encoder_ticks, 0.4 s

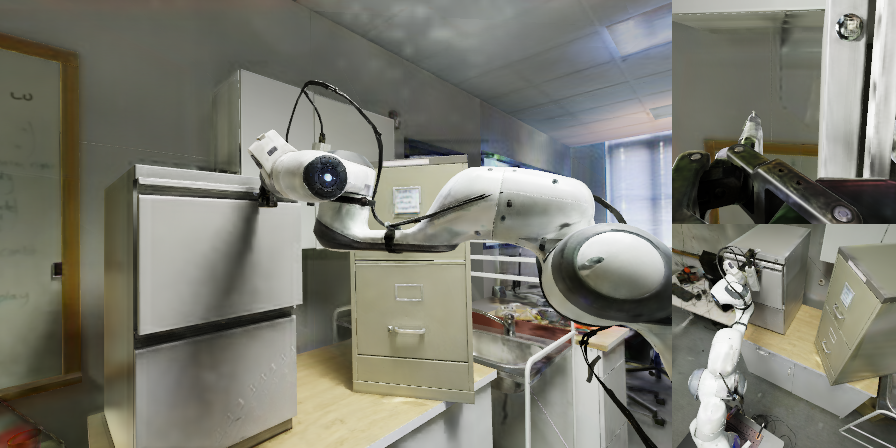R joints -15 23 46 -62 -107 151 -4, 792 200 684, 98 -8 17, 17 3 -98, 88. Camera 36 510 545, 82 -58 2, -58 -82 -2
1876,2312,2566,1347,834,3768,2005,88

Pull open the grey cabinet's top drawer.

1802,2149,2553,1212,855,3796,2103,88
